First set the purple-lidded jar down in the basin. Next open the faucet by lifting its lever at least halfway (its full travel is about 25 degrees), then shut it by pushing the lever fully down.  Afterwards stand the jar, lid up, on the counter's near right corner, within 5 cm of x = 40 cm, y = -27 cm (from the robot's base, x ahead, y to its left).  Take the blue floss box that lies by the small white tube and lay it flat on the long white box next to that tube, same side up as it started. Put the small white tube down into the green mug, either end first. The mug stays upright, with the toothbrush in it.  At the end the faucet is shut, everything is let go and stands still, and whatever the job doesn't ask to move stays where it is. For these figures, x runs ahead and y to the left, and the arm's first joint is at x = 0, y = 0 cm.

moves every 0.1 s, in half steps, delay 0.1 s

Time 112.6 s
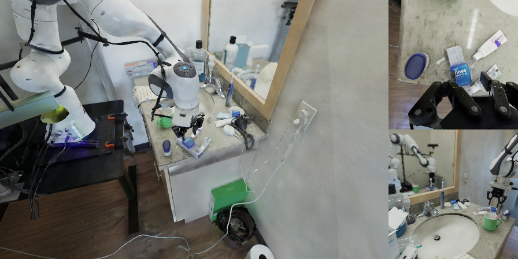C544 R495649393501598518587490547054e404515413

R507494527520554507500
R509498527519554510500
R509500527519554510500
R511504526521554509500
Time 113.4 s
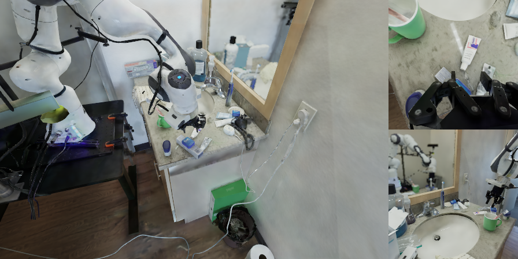C544 R498648401508593535600491500054e404515413

R506510517512538507500
R506508517512536507500
R504510516512538507500
R504512516514540507500
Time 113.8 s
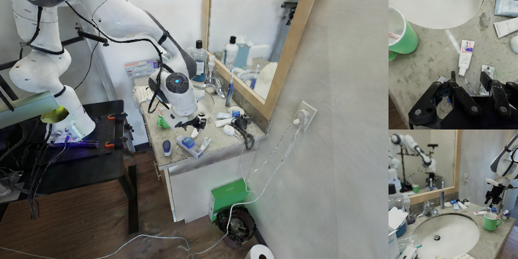C544 R499648404512591541598495481054e405516412

R502514514512538507500
R498514507508528506500
R494512501503520505500
R494510500501514504500
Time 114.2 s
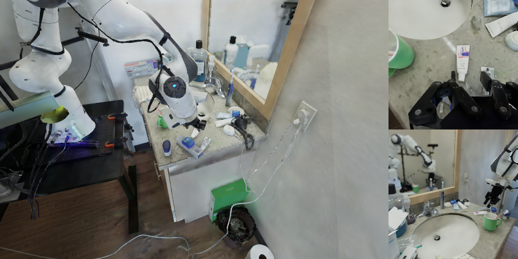C544 R501649406516588544595499469054e405516412

R494508500499510502500
R492510500499508502500
R492510500499508502500
R493508498498508500500
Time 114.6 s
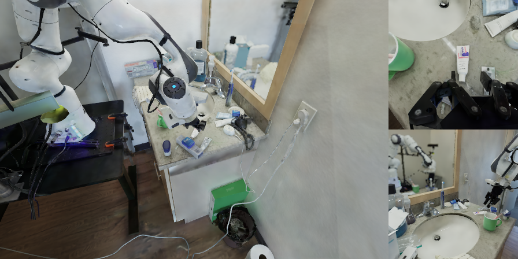C544 R501649406516588545594500466054e406516412

R495506497
hold
hold
R500496500
